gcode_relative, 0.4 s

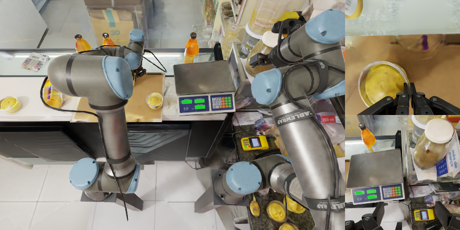R 371 -376 424, 50 -2 -87, -1 -100 2, 88. L 608 212 60, 0 19 -98, 3 -98 -19, 6. Camera -170 -32 956, 51 1 -86, 2 -100 1

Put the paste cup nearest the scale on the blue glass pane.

T2 G91 G1 X13.4 Y-2.3 Z34.7 A0.0 B0.2 C0.0 S0.2
